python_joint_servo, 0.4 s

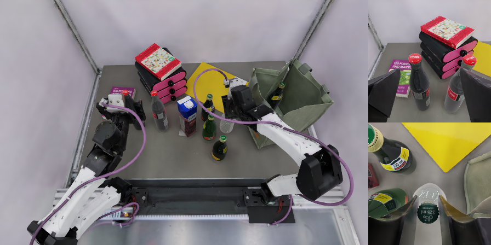R joints 27 78 58 -23 10 7, 344 -155 156, 72 19 -67, 27 -96 2, 30. L joints -30 36 39 1 -30 3, 280 244 327, 100 0 6, 0 -100 0, 85. Camera -172 13 959, 49 3 -87, 0 -100 -4
right.servo_j([0.476, 1.359, 1.015, -0.393, 0.182, 0.114])
right.gripper.move(0.030)
left.servo_j([-0.532, 0.622, 0.688, 0.017, -0.519, 0.049])
left.gripper.move(0.085)

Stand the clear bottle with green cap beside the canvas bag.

right.servo_j([0.482, 1.368, 1.004, -0.313, 0.198, 0.131])
right.gripper.move(0.000)
left.gripper.move(0.086)
